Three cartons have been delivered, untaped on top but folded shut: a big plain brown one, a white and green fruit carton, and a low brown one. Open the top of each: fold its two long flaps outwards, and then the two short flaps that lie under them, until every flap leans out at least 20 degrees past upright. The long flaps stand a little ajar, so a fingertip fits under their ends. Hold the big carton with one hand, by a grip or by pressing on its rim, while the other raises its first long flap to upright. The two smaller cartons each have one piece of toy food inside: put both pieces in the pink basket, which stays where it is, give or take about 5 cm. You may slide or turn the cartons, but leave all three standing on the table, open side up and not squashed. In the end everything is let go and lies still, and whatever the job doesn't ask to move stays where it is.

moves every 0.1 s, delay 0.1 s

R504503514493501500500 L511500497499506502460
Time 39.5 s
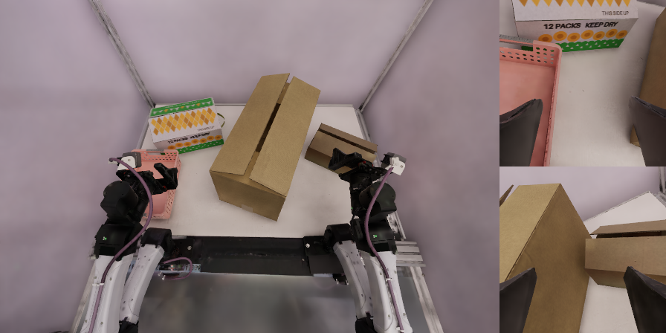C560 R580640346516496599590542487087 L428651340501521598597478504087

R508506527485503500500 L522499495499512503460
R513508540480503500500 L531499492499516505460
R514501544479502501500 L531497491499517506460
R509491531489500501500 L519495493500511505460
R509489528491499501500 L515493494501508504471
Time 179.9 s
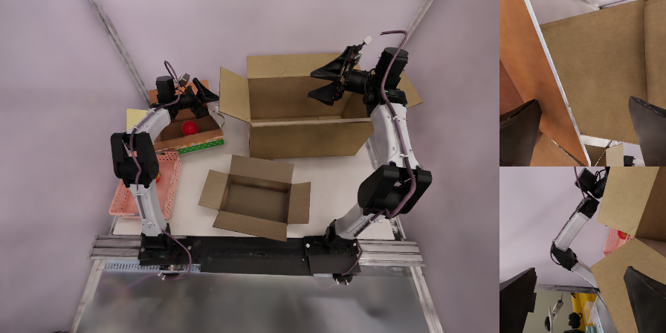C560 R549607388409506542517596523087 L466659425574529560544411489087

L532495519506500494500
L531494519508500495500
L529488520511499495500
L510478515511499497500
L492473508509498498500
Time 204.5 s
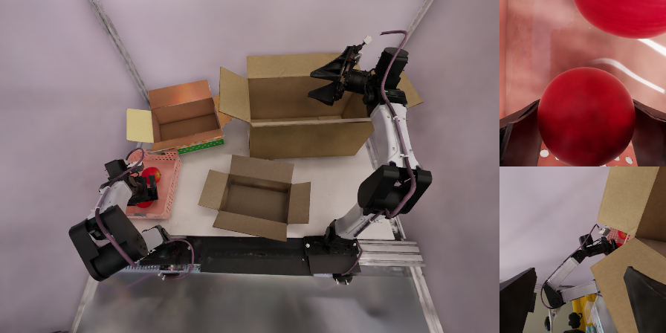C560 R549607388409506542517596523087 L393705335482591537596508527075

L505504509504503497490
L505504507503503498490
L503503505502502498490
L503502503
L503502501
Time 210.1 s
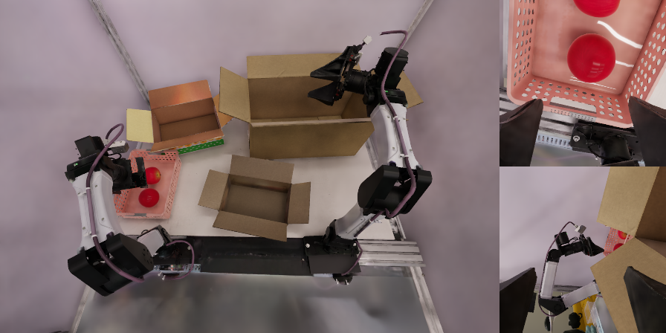C560 R549607388409506542517596523087 L396672334485590541597505525087

hold
hold
hold
hold
hold
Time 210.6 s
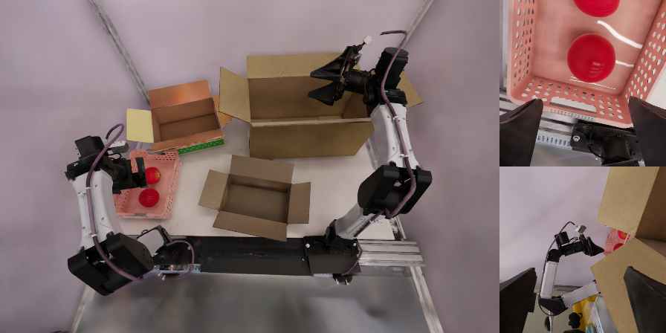C560 R549607388409506542517596523087 L396672334485590541597505525087

done
